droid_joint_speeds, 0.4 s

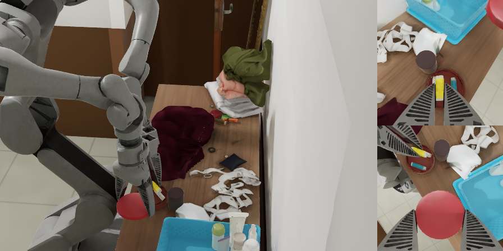R joints 72 -70 -158 -112 37 -50 55, 426 -406 153, 0 1 -100, 91 -42 0, 108. L joints -28 -3 121 -94 -141 18 41, 433 -213 63, 30 -30 -90, -71 -70 -1, 18. Camera 787 -1484 1261, -15 79 -59, 98 18 0

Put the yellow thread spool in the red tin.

[0.00, 0.00, 0.00, 0.00, 0.00, 0.00, 0.00, 0.30, 0.08, -0.04, 0.05, 0.08, 0.06, -0.03, -0.04, 0.91]
